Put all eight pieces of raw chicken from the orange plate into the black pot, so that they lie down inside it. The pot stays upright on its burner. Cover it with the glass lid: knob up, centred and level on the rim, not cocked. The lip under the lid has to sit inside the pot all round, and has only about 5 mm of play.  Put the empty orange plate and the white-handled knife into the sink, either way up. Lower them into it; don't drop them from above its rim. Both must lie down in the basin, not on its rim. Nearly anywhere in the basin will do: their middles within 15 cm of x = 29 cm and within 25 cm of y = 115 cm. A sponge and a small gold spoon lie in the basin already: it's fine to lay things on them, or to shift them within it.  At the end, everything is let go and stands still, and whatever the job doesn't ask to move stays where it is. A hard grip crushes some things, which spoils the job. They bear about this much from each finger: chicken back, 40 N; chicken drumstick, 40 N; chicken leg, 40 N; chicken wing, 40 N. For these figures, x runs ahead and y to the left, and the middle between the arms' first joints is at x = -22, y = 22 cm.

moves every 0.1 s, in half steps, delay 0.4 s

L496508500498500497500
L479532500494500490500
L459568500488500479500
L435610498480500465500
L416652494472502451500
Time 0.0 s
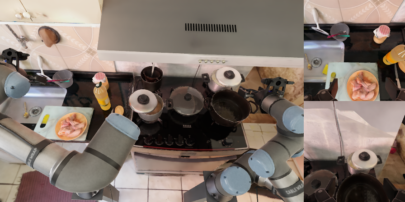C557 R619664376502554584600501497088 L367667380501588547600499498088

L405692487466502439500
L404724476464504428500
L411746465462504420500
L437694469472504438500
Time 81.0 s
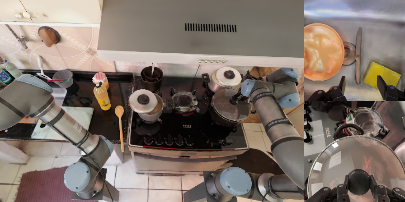C557 R625713390460591512528500596042 L292763405498598517600500507062

R500504500
hold
hold
hold
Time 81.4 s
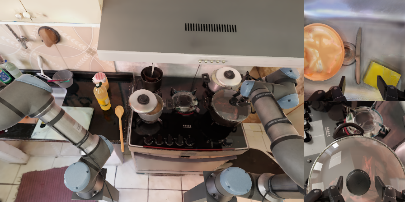C557 R625714390459591512528500596064 L292763405498598517600500507062

hold
hold
hold
hold
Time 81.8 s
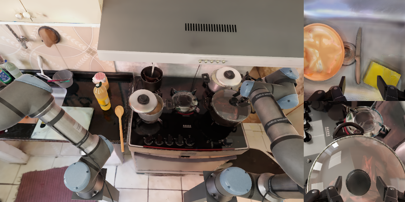C557 R625715390459591512528500596066 L292763405498598517600500507062

R500488500
R500478500
R504466500
R506458499
R512454498
R516454496
R520454495
R522456494
R525456495
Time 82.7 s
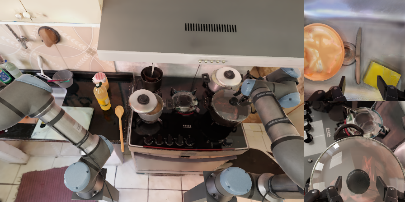C557 R626712390459591511528500596066 L292763405498598517600500507062

R527458494
R520468495
R514476497
R508484498
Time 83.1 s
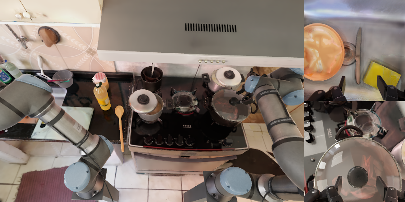C557 R628707389459591511528500596066 L292763405498598517600500507062

R504490500
R502494499
R500494500
R500496500
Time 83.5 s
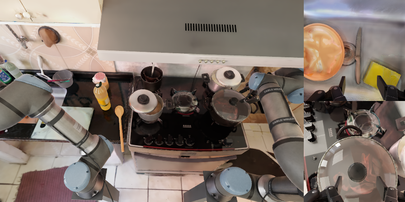C557 R630703389460591511528500596066 L292763405498598517600500507062

hold
hold
hold
hold
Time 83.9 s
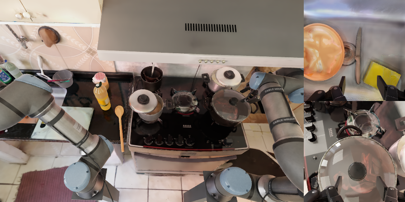C557 R631703388460591511528500596066 L292763405498598517600500507062

hold
hold
hold
hold
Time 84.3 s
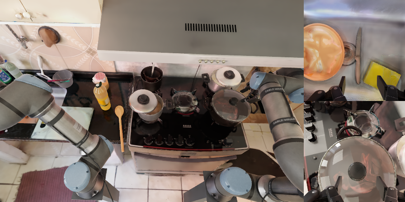C557 R631702388459591512528500596066 L292763405498598517600500507062

hold
hold
hold
hold
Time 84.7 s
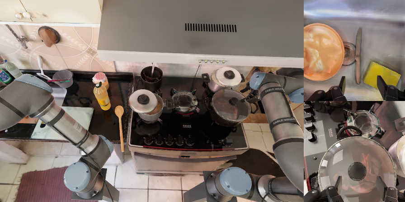C557 R631702388459591512528500596066 L292763405498598517600500507062

hold
hold
hold
hold
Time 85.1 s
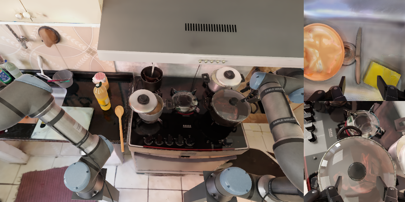C557 R631702389459591512528500596066 L292763405498598517600500507062

done
